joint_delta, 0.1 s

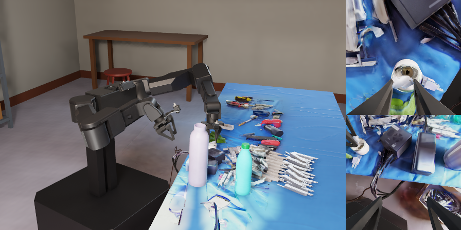R joints -93 35 80 -124 -84 -61 69, 551 -80 133, 54 28 -79, 46 -89 0, 67. L joints 106 -33 -112 85 105 -1 -68, 629 138 46, 11 -14 -98, -77 -64 0, 31. Torso joints 260. Base. Camera 1449 -1362 798, -54 77 -34, 82 57 0

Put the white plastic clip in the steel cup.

R500500500500500500500502 L500500501503500504500494 B500500500
